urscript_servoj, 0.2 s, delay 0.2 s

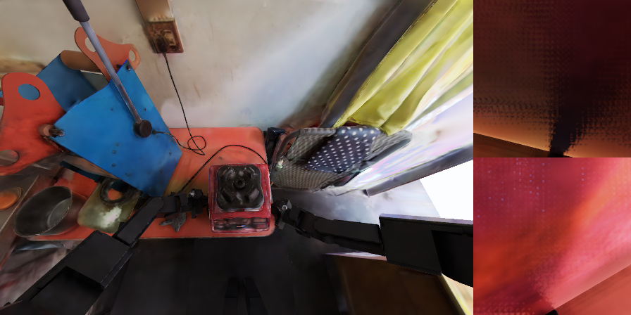R joints -18 40 90 -84 -32 -11 -16, 357 -92 741, 47 75 -46, 86 -51 4, 0. L joints -1 -28 -26 72 -7 -49 17, 379 125 740, 25 -86 -45, -95 -30 4, 0. Torso joints 21. Base. Camera 219 26 1381, 50 0 -86, 0 -100 0
servoj([-0.3120, 0.7009, 1.5743, -1.4638, -0.5632, -0.1961, -0.2860]) # right
rq_move(255) # right
servoj([-0.0217, -0.4860, -0.4517, 1.2606, -0.1188, -0.8634, 0.3007]) # left
rq_move(255) # left
set_torso([0.021])
set_base([0.000, 0.000, 0.0000])

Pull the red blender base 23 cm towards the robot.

servoj([-0.3043, 0.7373, 1.5730, -1.4858, -0.5601, -0.1946, -0.2971]) # right
servoj([-0.0265, -0.4995, -0.4485, 1.2664, -0.1153, -0.8767, 0.3233]) # left
set_base([0.000, 0.000, -0.0001])
